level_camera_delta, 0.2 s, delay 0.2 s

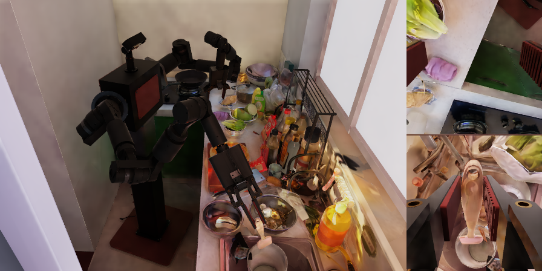R 152 675 564, 44 72 -54, -90 33 -29, 22. L 69 807 1547, -7 97 23, -95 0 -30, 85. Camera 1084, 0 56 83, 100 0 0

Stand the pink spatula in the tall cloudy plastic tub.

R504512501501502501488 L500500500500500500501
